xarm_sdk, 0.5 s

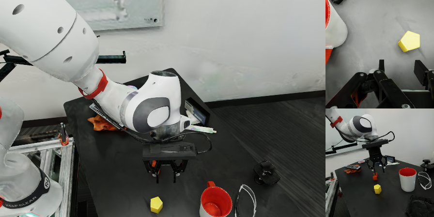R 418 -45 100, -6 -39 -92, -98 18 -2, 49. Camera 342 -359 784, 14 66 -74, 98 -20 0
arm.set_servo_cartesian([418.3, -45.3, 100.2, -178.9, -22.9, -101.0])
arm.set_gripper_position(479)

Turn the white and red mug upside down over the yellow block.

arm.set_servo_cartesian([542.5, -11.2, 83.0, -180.4, -43.8, -100.7])
arm.set_gripper_position(487)
